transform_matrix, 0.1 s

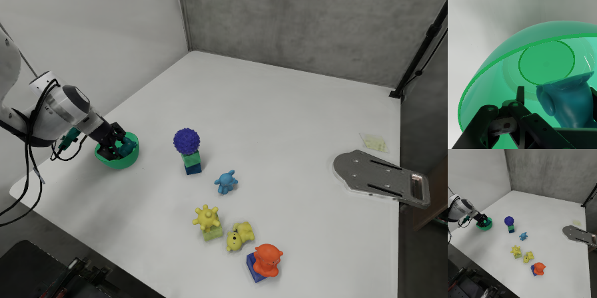R 567 311 39, 17 -30 -94, 90 43 3, 67. Camera 225 -302 661, 60 34 -73, 44 -90 -5
matrix: -0.395 0.902 0.174 0.567 0.851 0.431 -0.300 0.311 -0.345 0.030 -0.938 0.039; gripper: 0.067

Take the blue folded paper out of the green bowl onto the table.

matrix: -0.398 0.902 0.167 0.567 0.850 0.431 -0.303 0.312 -0.346 0.022 -0.938 0.042; gripper: 0.026
